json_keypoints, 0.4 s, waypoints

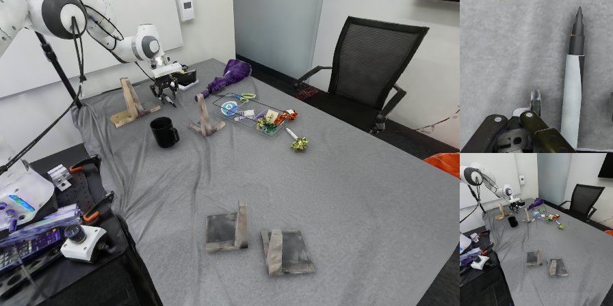R 610 360 15, -1 -17 -98, -100 4 1, 62. Camera 263 -713 611, 40 62 -68, 81 -59 -6
{"arm": {"points": [611.9, 381.3, 133.2, 651.2, 359.0, 14.7, 569.1, 361.9, 15.4]}}

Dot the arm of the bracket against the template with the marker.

{"arm": {"points": [611.6, 381.2, 133.2, 624.6, 359.9, 15.0, 595.8, 360.9, 15.1]}}
